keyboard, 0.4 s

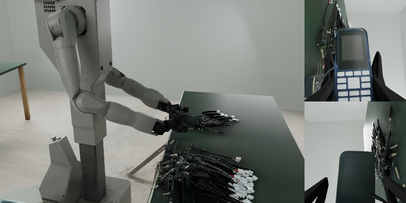R 203 757 1760, 80 1 60, -2 100 1, 74. L 172 755 1788, 41 1 -91, 1 -100 -1, 49. Camera 881, 0 34 94, 100 0 0

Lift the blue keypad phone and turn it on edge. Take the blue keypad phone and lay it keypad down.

R> d1 w2 j1 x42 L> r1 x41
